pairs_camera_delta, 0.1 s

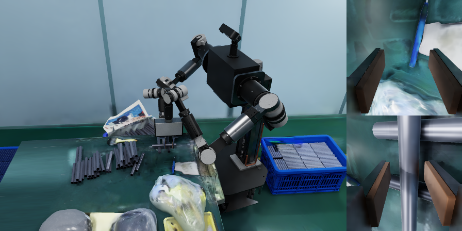R -54 160 1768, 5 100 5, -7 -4 100, 27. L -23 159 1587, 0 83 56, 100 -5 7, 36. Camera 1674, 0 -83 -56

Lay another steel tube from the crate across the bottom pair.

R: rotation rx=+0.0 ry=+0.0 rz=+0.1 grip=-1 | L: position x=+0 y=+0 z=+0 rotation rx=+0.0 ry=+0.0 rz=+0.1 grip=+1
